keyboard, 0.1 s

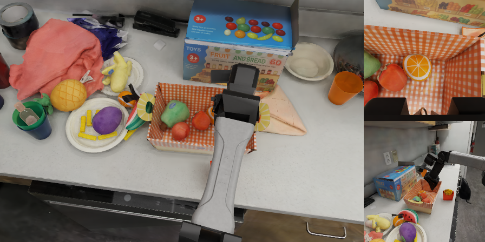R 114 700 371, 2 89 46, 100 -2 0, 15. Camera 769, 0 86 51, 100 0 0

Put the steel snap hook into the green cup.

> a1 r18 s2 i2 l1 x15
